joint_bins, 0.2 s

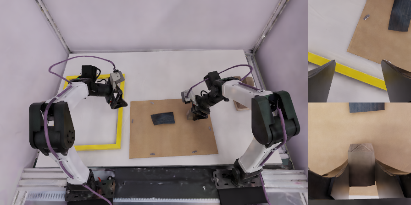R joints 11 102 63 -45 -39 -75, 295 -168 50, -4 64 -77, 100 -2 -6, 39. L joints -4 108 73 -30 51 51, 393 166 98, 22 -80 -56, -94 -33 11, 82. Camera -98 30 856, 51 -1 -86, -7 -100 -3

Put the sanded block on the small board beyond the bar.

104 114 130 129 132 150 0 144 143 157 101 119 140 242
